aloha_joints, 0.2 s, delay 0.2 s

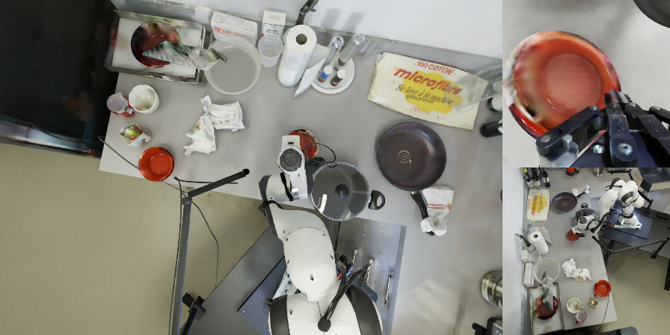R joints 76 28 -26 -126 1 155 -34, 393 422 59, 19 -7 -98, -98 5 -19, 3. Camera 212 496 1090, 3 3 -100, 66 -75 0
[1.333, 0.480, -0.458, -2.193, 0.010, 2.702, -0.595, 0.04]

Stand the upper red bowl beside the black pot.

[1.334, 0.480, -0.459, -2.193, 0.010, 2.707, -0.595, 0.00]
